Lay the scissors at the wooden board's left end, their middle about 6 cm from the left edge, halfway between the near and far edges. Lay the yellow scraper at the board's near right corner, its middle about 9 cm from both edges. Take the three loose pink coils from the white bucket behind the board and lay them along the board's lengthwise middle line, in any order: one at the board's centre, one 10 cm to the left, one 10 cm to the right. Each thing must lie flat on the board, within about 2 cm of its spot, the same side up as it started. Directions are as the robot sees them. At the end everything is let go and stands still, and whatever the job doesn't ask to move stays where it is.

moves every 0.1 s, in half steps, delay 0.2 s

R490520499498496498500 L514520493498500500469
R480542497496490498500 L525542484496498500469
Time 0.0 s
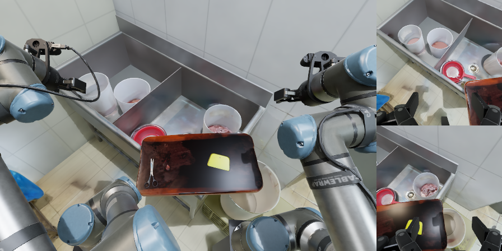C555 R585624363504587550600500493088 L401626374503587548600499496087

R462578494494478494500 L548578471492498501470
R451596493492470493500 L560596464490496501485
R441614492487460491500 L573612457484496499500
R441618492483454489500 L573616457482494499500
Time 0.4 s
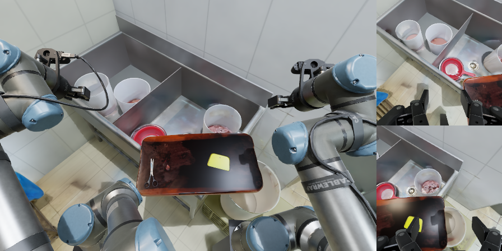C555 R581633363501588547600498501088 L406635371503589546600499497057

R439624490481448487500 L575618455480494499500
R437624490481444485500 L575620455480494499500
R437624490481440487500 L575618455478494499500
R439624492479438485500 L575620455478492499500
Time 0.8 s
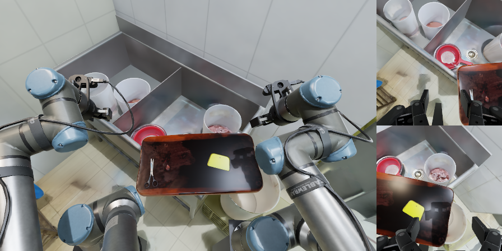C555 R571654361496593538595492531088 L420656363502594535600498500057

R439626492479438485500 L575620455478492499500
R439624490479440485500 L575620455478492499500
R439624490479440485500 L575618455476494500500
R441624490479442485500 L575620455478494499500
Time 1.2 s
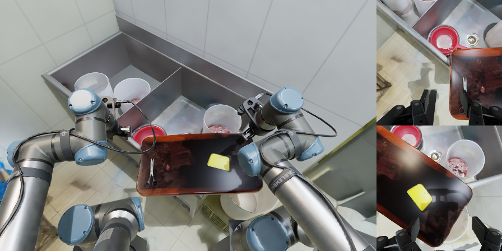C555 R558680359492597521572491568088 L435680354501598521600498506057

R441624490481446487500 L573620455480494499500
R443622490483450489500 L571620455482494501500
R445614491485458491500 L567612458482494501500
R449606493487464491500 L564606460486496501500
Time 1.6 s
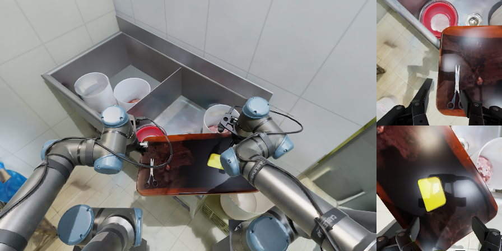C555 R549699358495600509548495588088 L447699347500600509600499509057

R462586494492476493500 L550586469490496499500
R470570494494482494500 L541570475494498500500
R484538497498492498500 L521538487
R492516499 L510518493
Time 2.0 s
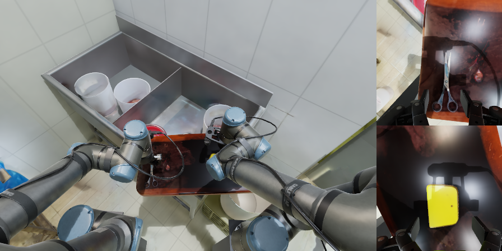C555 R541717356499600501528499596088 L457717341500600501599500512057

hold
hold
hold
R502518500 L496516502498502498474
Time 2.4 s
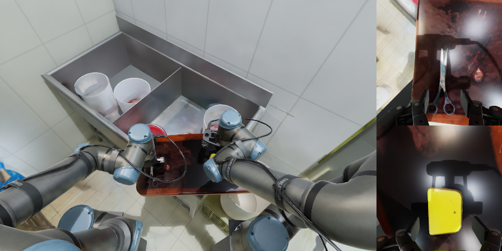C555 R539720356500600500526500597088 L459720339500600500599500512057

R502536502 L494532502498502498474
R504550504 L494540502498502500475
R502546504 L498536500500502500490
R502536502 L498528500
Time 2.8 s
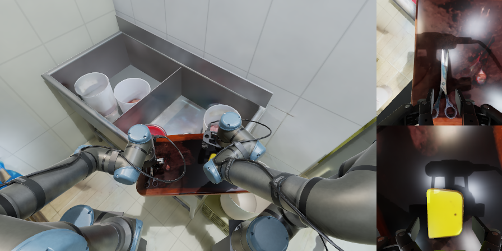C555 R540724356500600500526500597088 L459723340500600500599500512035

R502528500 L500522500
R502518500 L500514500
R502516500 L500510500
R500508500 L500506498
